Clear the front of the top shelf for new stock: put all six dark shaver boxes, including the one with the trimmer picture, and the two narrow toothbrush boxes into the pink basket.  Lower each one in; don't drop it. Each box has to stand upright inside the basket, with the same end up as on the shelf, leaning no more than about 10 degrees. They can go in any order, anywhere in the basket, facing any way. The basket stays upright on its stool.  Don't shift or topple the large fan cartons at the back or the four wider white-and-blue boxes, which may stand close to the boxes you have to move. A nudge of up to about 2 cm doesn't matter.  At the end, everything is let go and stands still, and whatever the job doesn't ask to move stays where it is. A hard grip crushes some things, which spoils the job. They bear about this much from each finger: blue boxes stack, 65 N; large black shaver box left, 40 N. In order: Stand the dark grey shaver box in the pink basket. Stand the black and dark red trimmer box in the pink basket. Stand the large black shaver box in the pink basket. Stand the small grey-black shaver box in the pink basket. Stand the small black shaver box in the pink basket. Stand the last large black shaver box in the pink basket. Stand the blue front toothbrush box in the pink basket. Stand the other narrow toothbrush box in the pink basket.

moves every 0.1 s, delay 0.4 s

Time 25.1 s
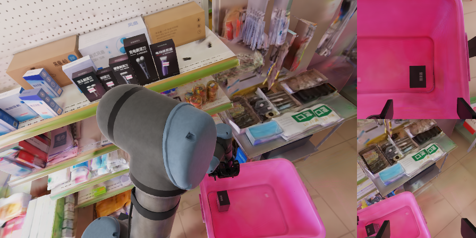C552 R609584296516587546595499470087 L519723323502597474400499490082

L502491512501497501500
L505479526502492502500
L507463544503487503500
L509445560504482503500
L508425575504477504500
L504405585505472505500
L502421568504477504500
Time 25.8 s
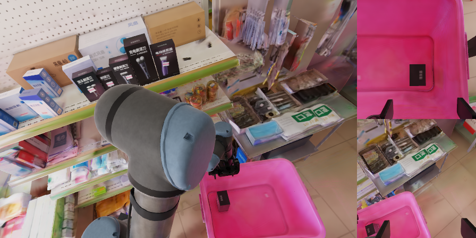C552 R609584296516587546595499470087 L519721325502597475401499488082

L496406571505475505500
L490389571505472505500
L490408556504477504500
L483388558505473504500
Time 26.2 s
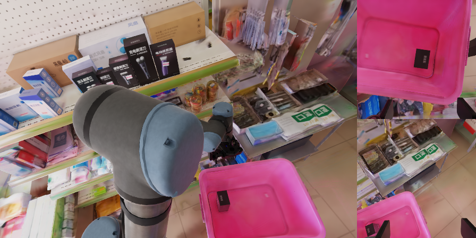C552 R609584296516587546595499470087 L521705342503598479405496470082

L475370555506470505500
L478393542505475504500
L470374538505472504500
L461362529506470504500
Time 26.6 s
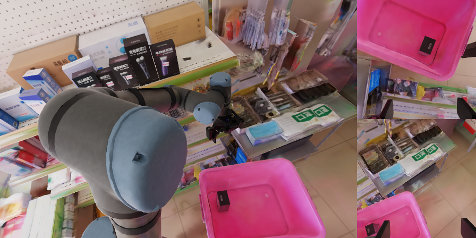C552 R609584296516587546595499470087 L520682358503598483413494451082

L467388521504476503500
L460375513505473503500
L455369503505471503500
L463396499504477503500
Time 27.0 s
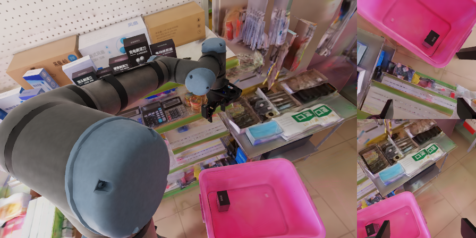C552 R609584296516587546595499470087 L514654370502599488427493432082

L458389491505475503500
L456390482505475503500
L454390475505475503500
L456397471505477502500
